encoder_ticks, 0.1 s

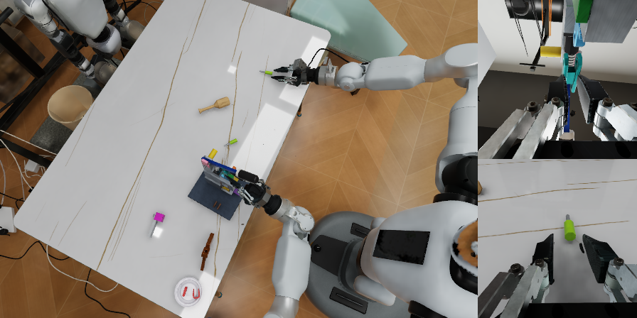R joints -150 -6 82 84 93 15 -5, 616 -522 17, 92 10 -38, 11 -99 -1, 36. L joints 7 -66 63 -98 155 20 80, 578 -4 209, 87 -7 48, 9 100 -1, 17. Camera 450 205 1100, 13 -28 -95, -91 -41 0
347,1975,2982,3007,3108,2223,1993,36,2132,1299,2765,931,3816,2277,2960,17

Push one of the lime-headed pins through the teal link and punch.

338,1949,2979,2985,3124,2231,1993,35,2132,1299,2765,931,3816,2277,2960,0
